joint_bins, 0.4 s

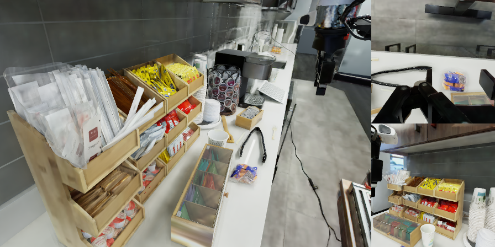R joints -4 -37 -4 -136 -9 93 -12, 319 -85 373, -13 -11 -99, -11 99 -10, 65. Camera 376 625 559, 42 -77 -48, -87 -50 5

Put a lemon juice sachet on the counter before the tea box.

132 138 131 121 135 160 137 140
